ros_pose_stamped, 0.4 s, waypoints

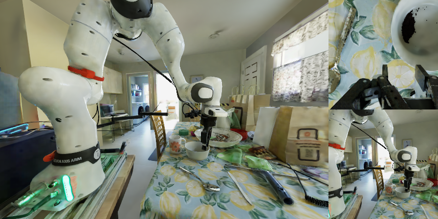R 517 142 103, -10 5 -99, 61 79 -2, 45. Camera 278 -375 347, 6 99 -9, 100 -6 -3
pose: {position: {x: 0.5168, y: 0.1424, z: 0.1027}, orientation: {x: -0.323, y: -0.945, z: -0.009, w: 0.056}}
gripper: {position: 0.0453}

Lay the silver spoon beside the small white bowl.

pose: {position: {x: 0.4365, y: 0.0565, z: 0.0910}, orientation: {x: -0.480, y: -0.875, z: -0.032, w: 0.060}}
gripper: {position: 0.0450}
